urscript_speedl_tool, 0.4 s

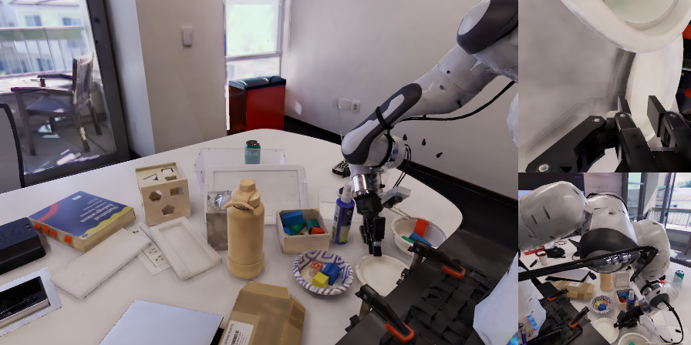R 331 612 697, 3 66 -75, 4 -75 -66, 23. Camera 639, 1 47 88, 100 -2 0

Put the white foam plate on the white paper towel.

speedl(in_tool([0.000, 0.006, 0.008, 0.00, -0.01, 0.01]), a=5)
rq_move(187)
